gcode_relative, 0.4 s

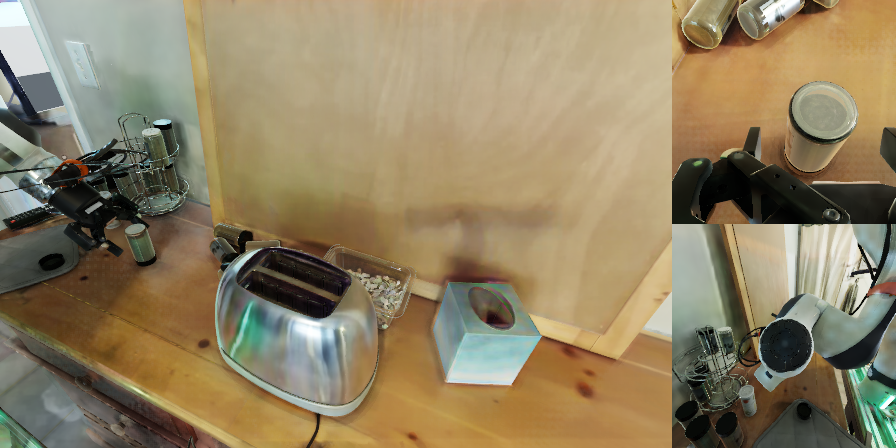R 408 75 58, 23 -68 -69, -94 -33 1, 87. Camera 84 -565 526, 75 35 -57, 45 -89 5

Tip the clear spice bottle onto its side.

G91 G1 X0.4 Y-0.8 Z-1.1
